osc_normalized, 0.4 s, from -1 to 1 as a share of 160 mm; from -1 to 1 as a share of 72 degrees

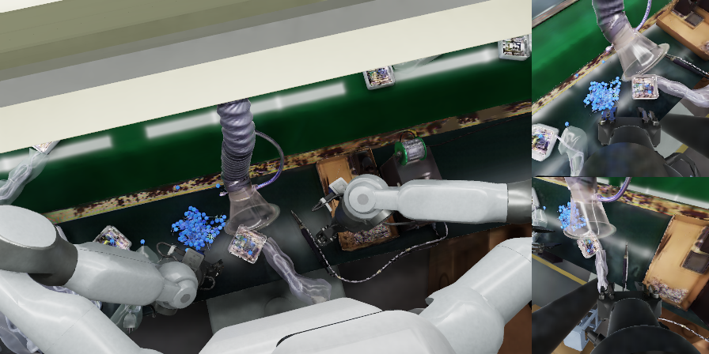R 216 -170 131, -17 21 -96, 37 -89 -26, 60. L 244 154 86, 23 -21 -95, -65 -76 0, 56. Camera 171 12 1235, 22 -5 -97, -24 -97 0

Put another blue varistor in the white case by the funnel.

done
